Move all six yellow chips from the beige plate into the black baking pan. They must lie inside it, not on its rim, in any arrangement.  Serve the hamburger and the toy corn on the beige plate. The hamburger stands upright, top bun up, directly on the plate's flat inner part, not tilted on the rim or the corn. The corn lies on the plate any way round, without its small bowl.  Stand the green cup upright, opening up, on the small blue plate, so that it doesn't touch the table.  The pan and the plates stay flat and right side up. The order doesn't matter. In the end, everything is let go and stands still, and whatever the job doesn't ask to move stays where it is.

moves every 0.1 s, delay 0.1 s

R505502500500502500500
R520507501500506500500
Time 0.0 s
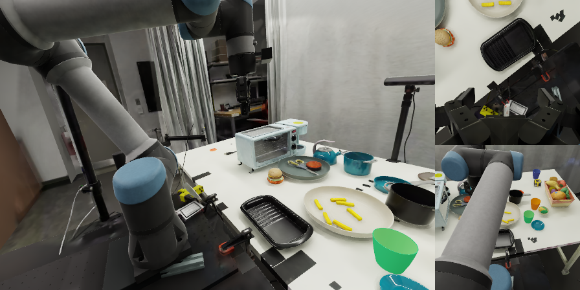C518 R518523384499600499480499402085

R542516503500512500500
R568529505500519500500
R591545506500527500500
R609562507500533500500
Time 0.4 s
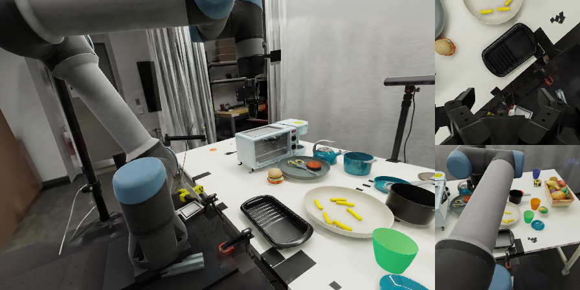C518 R530527385499600499470499405085

R588554505500527500500
R593567505500530500500
R595580505500532499500
R599595504500535499500
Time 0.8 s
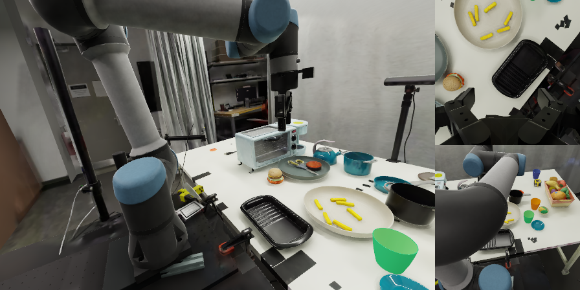C518 R553542387499600499447499415085

R577579503500528499500
R572585502501528500500
R562584502501526500500
R554581501501524500500
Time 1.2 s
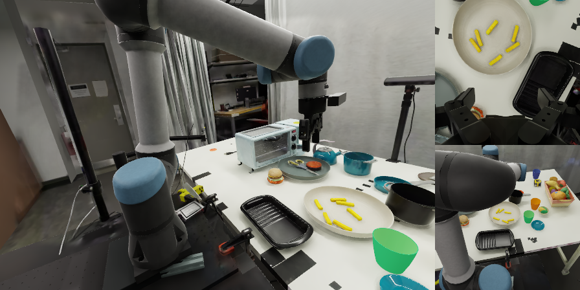C518 R573562388500600500427500431085

R542567501500519500500
R527547500500513500500
R516529500500508500500
R508516500500504500500
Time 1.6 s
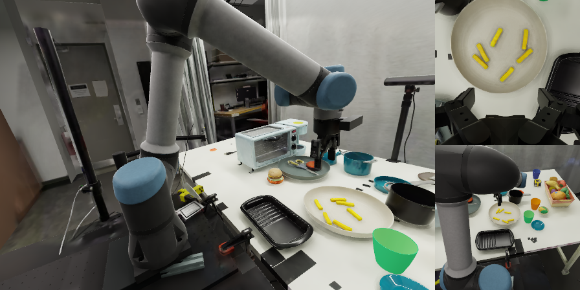C518 R583577389500600500418500443085

R503508499
R501505499
R500503499
R500502499
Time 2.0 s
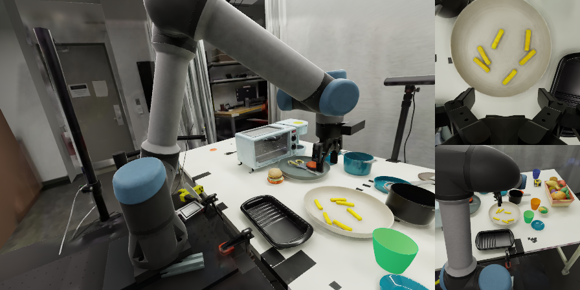C518 R584579389501600500417500444085

hold
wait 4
R501509494
R503531477500502501500
R504558456500503501500
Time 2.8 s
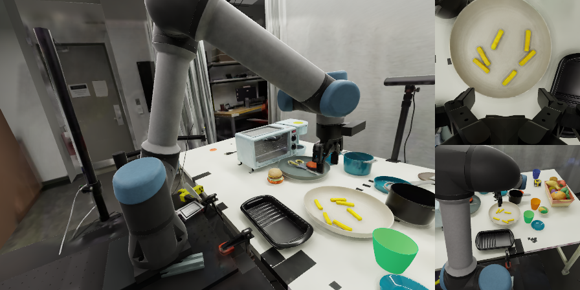C518 R584580388500600500417500445085

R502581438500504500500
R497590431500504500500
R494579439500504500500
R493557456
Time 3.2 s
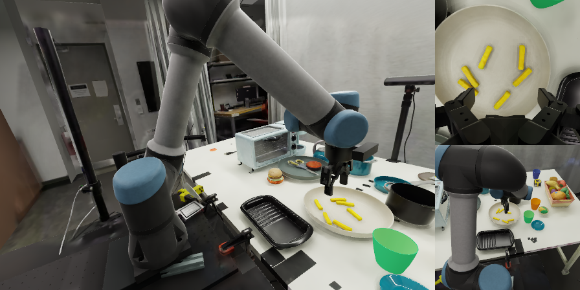C518 R585599374500600500415500447085

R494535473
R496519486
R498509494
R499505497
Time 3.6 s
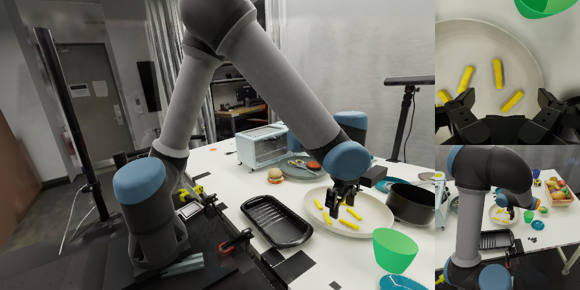C518 R584607367500600500414500449085

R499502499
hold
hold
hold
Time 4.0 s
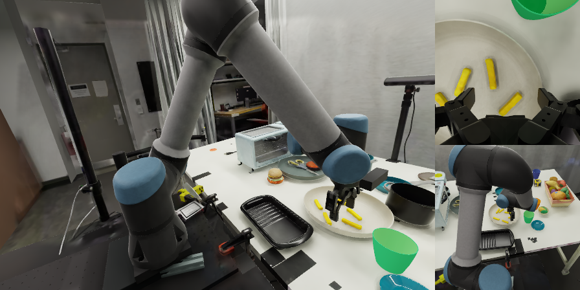C518 R584608367499600500414500449085

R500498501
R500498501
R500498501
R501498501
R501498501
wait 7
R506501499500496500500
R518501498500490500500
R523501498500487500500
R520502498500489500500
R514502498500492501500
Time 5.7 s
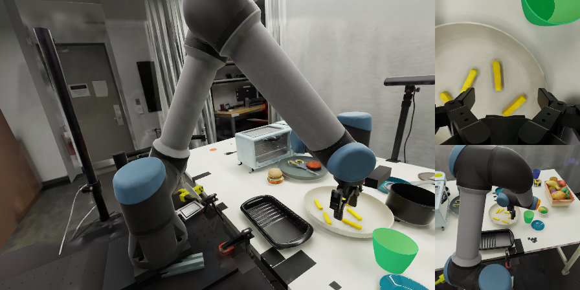C518 R588607367500600500418500443085

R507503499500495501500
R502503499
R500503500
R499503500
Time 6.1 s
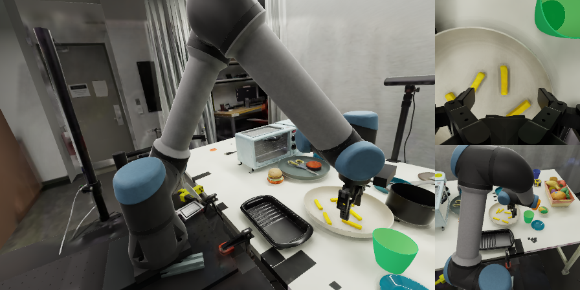C518 R590607366500600500420500440085

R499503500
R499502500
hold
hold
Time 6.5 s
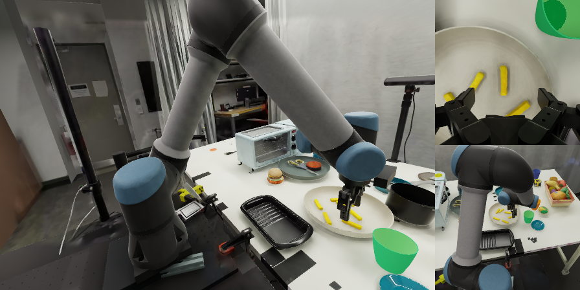C518 R590608366499600500421500439085

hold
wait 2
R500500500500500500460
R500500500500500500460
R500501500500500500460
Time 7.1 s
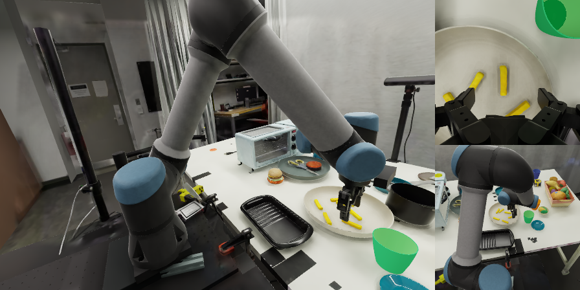C518 R590608366499600500421499439085

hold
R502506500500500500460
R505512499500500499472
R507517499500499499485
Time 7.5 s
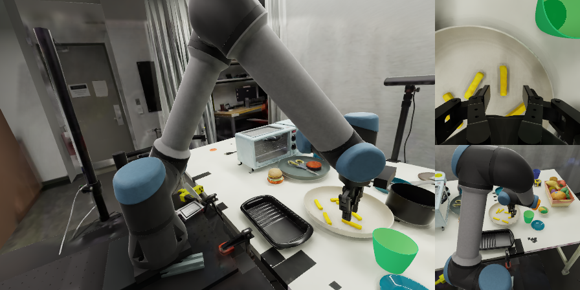C518 R590609366499600500421499439045

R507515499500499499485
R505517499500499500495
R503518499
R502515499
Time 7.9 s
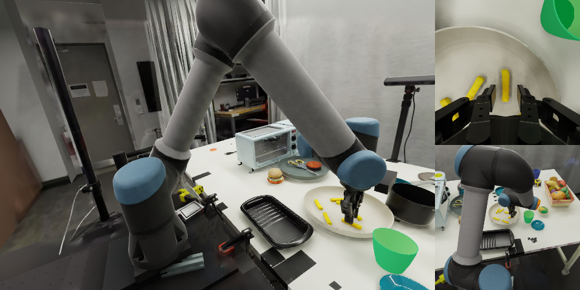C518 R591613366500600500421500439030

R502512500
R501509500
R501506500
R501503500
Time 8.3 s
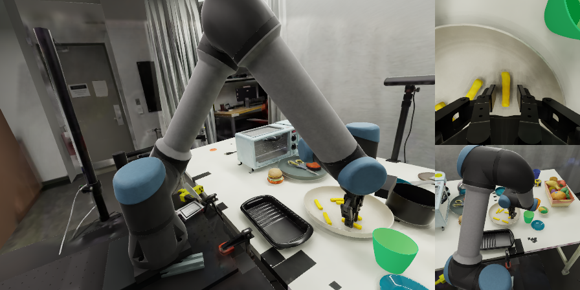C518 R591615366499600500421499438030

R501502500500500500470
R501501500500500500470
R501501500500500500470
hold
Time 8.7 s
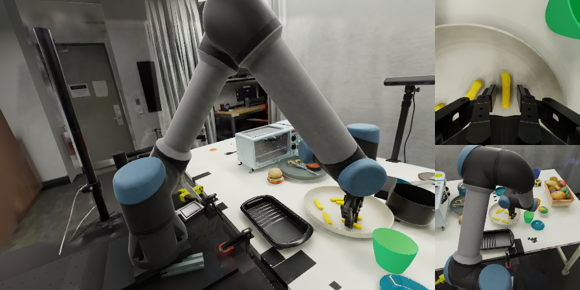C518 R591616366499600500421499438018

R501494500500500499482
R500488500500500500491
R500486500500500500490
R497482500500500500490
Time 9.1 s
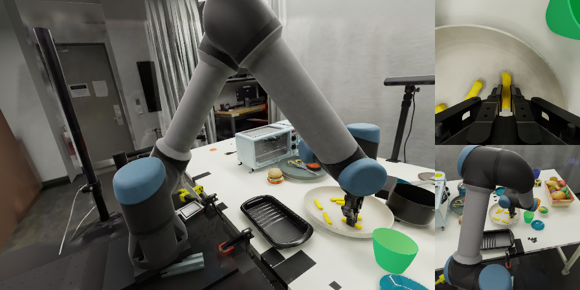C518 R592615366499600500421499438010

R494480499
R492478499
R489477499
R487476499
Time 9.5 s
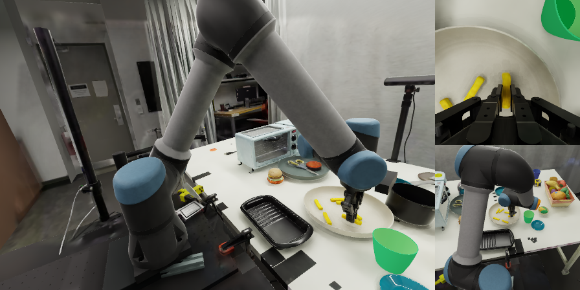C518 R591611366500600500421500438010

R489481499
R491486499
R494491498
R496495498
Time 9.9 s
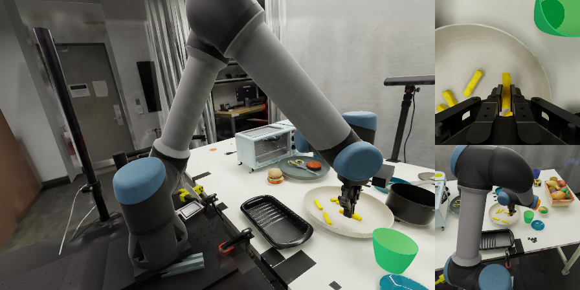C518 R589607367500600500421500438010

R497497498
R497498498
R498498498
R498499499
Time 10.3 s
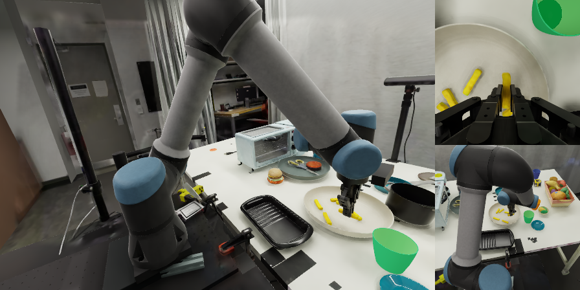C518 R588606366500600500421500438010

hold
hold
hold
hold
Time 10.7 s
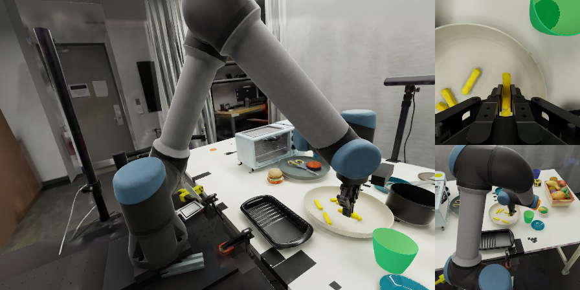C518 R588606366499600500421500438010

R495500499500502500490
R478500498500507500490
R454499496500514500490
R427499494500522499490
R403499494500528499490
R387500495500532499490
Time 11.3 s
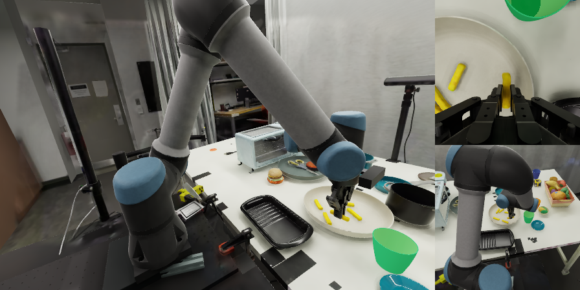C518 R575606365499600500414500449010

R383501498500533500490
R391502500500531500490
R413503502500524500490
R441502502500517500490
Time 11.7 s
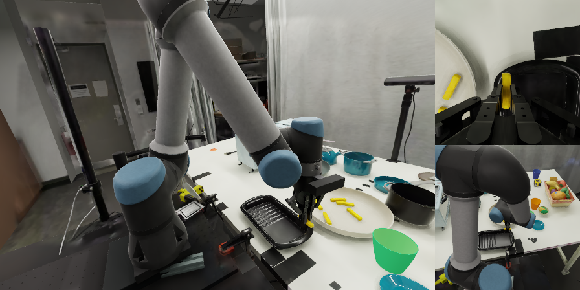C518 R548606363500600500404500473010

R466501501500510500490
R483501501500505500490
R492500500
R497500500
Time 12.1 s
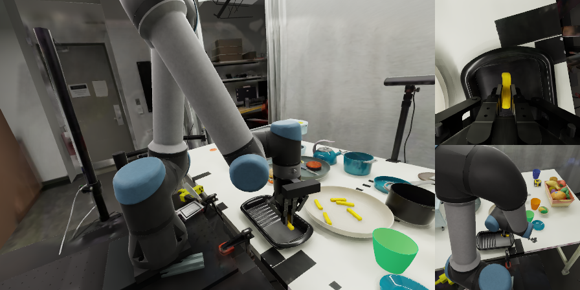C518 R540606364499600500402499481010

hold
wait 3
R498506500
R495511500
R492516500
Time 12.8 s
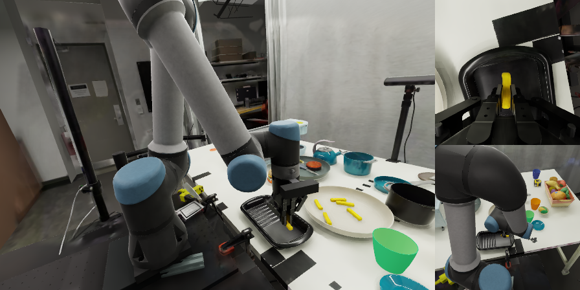C518 R539607364500600500402500481010

R490520500
R490520500
R492522500
R494522500
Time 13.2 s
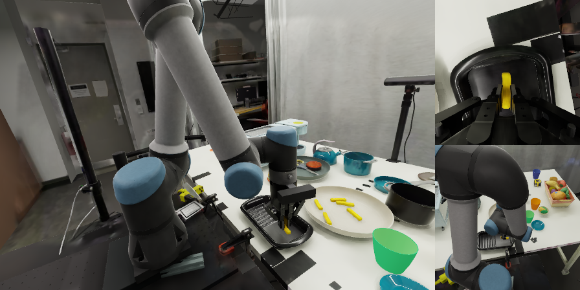C518 R537611363500600500402500482010

R496521500
R497516500
R498511500
R499507500500500500520
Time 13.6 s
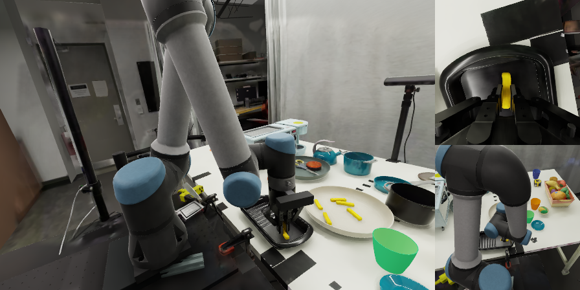C518 R537615363500600500402500482010

R499505500500500500520
R499497500500500500520
R499489500500500500520
R499487500500500500513
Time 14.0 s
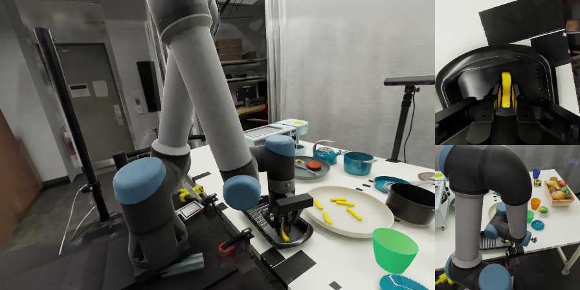C518 R536616363500600500402500482030

R503483501
R506481502
R509479502
R511477503
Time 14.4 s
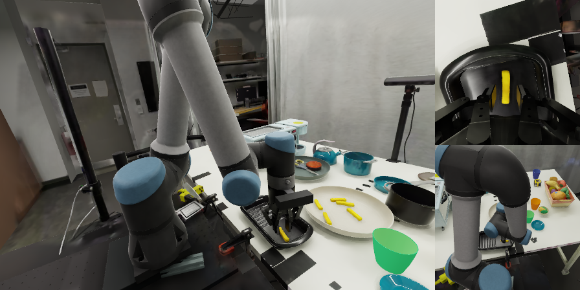C518 R537613363500600500402500482030

R511478503
R509483502
R507487502
R505491501
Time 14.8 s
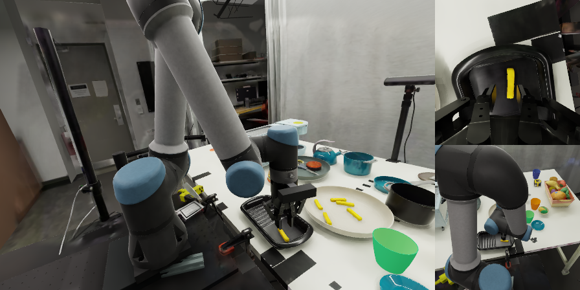C518 R538609364499600500402499482030

R504494501
R503495501
R503496501
R502496501
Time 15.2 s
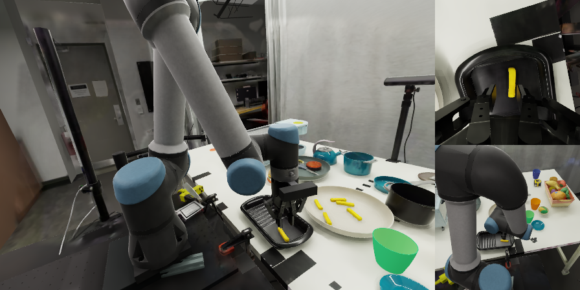C518 R539608364500600500402500482030

R502497501
R501498501
hold
hold
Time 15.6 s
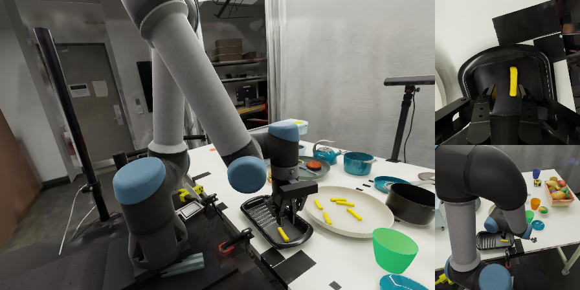C518 R539607364500600500402500482030

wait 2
R508501501500502500500
R530500504500508500500
R559500509500516500500
R586500516500524500500
R602500524500530501500
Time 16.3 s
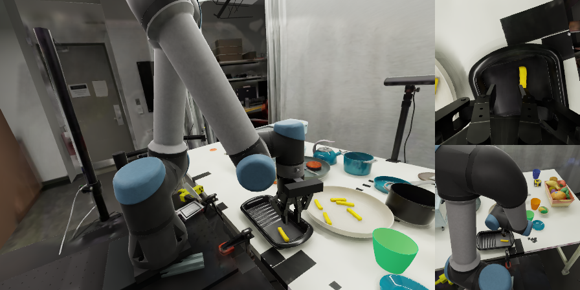C518 R548607366500600500401500490030

R603501528500530501500
R585502526500526501500
R559502520500518500500
R535502513500511500500
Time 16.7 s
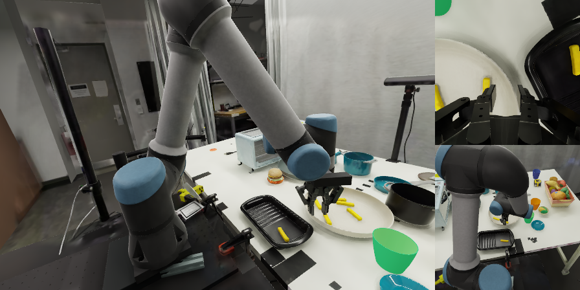C518 R572606372500600500401500514030

R517502507500506500500
R508502503
R503502501
R501503500
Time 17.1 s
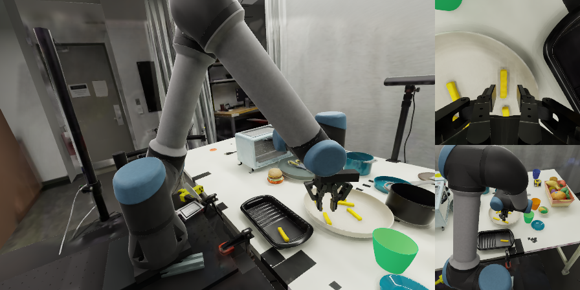C518 R576606374500600500402501519030

R500502500
R499502500
hold
hold
